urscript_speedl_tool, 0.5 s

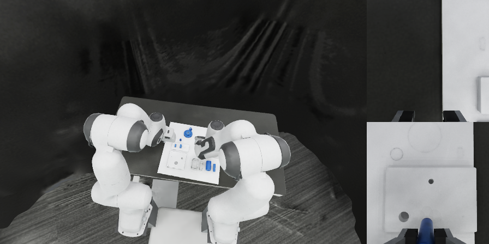R 190 1126 510, 1 100 0, 98 -1 -17, 15. L -126 1148 570, 0 100 0, 98 0 -19, 26. Camera 1215, 2 85 53, 100 -2 0

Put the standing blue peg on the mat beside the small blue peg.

speedl(in_tool([-0.030, 0.236, 0.001, 0.00, 0.00, 0.00]), a=5) # right
rq_move(246) # right
speedl(in_tool([0.007, 0.135, 0.020, 0.00, 0.00, 0.00]), a=5) # left
rq_move(173) # left
